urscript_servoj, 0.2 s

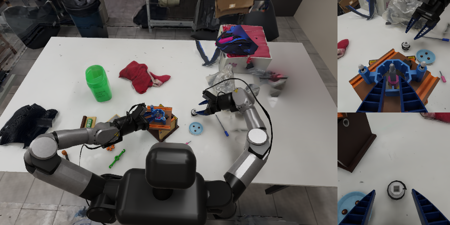R joints -88 -65 79 -51 35 -69 16, 544 -186 87, 23 69 -68, 95 -33 -2, 62. L joints 17 133 22 -137 -33 10 -56, 417 82 187, 62 -66 -42, -73 -68 -1, 21. Camera -130 -32 1051, 55 3 -83, 5 -100 0
servoj([-1.5424, -1.1290, 1.3756, -0.8888, 0.6155, -1.1979, 0.2729]) # right
rq_move(100) # right
servoj([0.3041, 2.3249, 0.3837, -2.3930, -0.5734, 0.1751, -0.9836]) # left
rq_move(203) # left

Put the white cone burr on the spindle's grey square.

servoj([-1.5441, -1.1217, 1.3791, -0.8740, 0.6243, -1.1981, 0.2604]) # right
rq_move(99) # right
rq_move(202) # left
